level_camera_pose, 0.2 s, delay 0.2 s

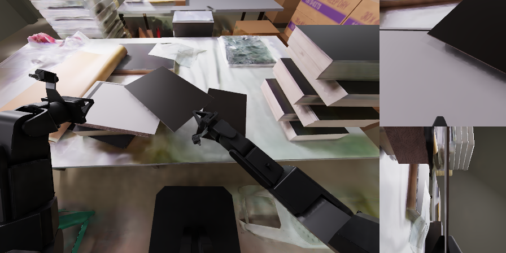R 21 406 314, -71 1 70, 0 -100 1, 2. L -342 303 282, 14 50 86, 99 1 -17, 0. Base. Camera 564, -1 86 52, 100 1 0
R505602328429501570500400501002 L414576321514550586599501483000 B500500500

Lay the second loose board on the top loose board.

R516602324443502582501400502000
